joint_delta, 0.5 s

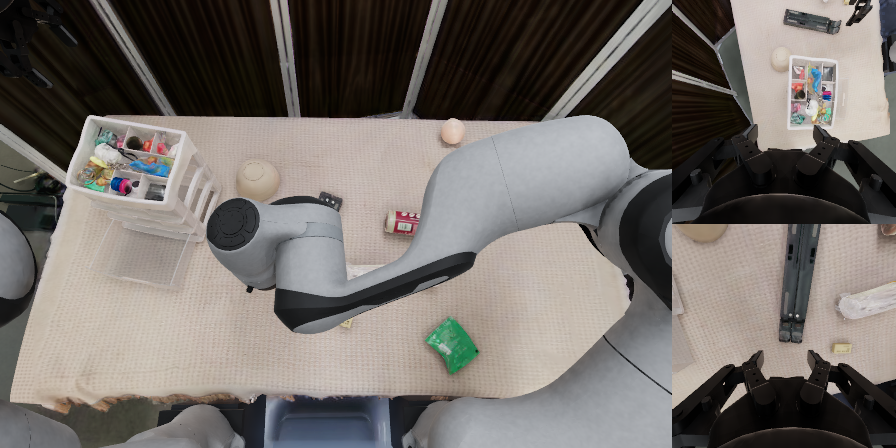R joints -38 55 85 -139 -68 118 65, 300 92 104, -1 -1 -100, -27 -96 2, 68. L joints 9 21 13 -78 -12 94 79, 623 431 378, -3 -15 -99, -98 20 0, 85. Camera 141 -28 843, 37 -1 -93, -2 -100 0

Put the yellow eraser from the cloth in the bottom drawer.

R318501543347452538493501 L500500500500500500500501
